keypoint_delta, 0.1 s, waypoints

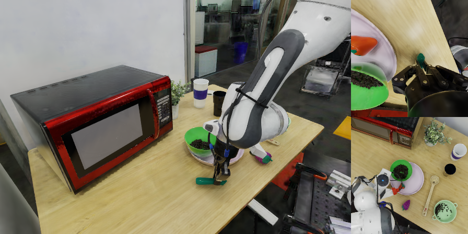R 136 537 449, -15 98 -14, -4 -14 -99, 19. Camera 561, -1 52 85, 100 2 0

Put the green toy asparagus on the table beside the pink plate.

R500500500500506540498494460
